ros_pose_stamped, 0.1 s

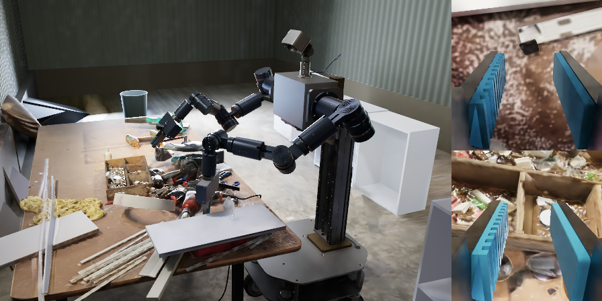R 669 -239 217, 68 -9 -73, 2 -99 14, 23. L 554 234 57, 6 -3 -100, -60 -80 -1, 26. Camera 994 1677 881, -32 -88 -34, -94 34 0
right_pose: {position: {x: 0.6692, y: -0.2390, z: 0.2173}, orientation: {x: 0.929, y: 0.035, z: 0.362, w: 0.062}}
right_gripper: {position: 0.0228}
left_pose: {position: {x: 0.5542, y: 0.2339, z: 0.0575}, orientation: {x: 0.947, y: -0.319, z: 0.034, w: 0.004}}
left_gripper: {position: 0.0265}

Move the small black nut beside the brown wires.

right_pose: {position: {x: 0.6701, y: -0.2424, z: 0.2166}, orientation: {x: 0.931, y: 0.032, z: 0.358, w: 0.063}}
right_gripper: {position: 0.0236}
left_pose: {position: {x: 0.5541, y: 0.2339, z: 0.0485}, orientation: {x: 0.947, y: -0.320, z: 0.033, w: 0.004}}
left_gripper: {position: 0.0252}
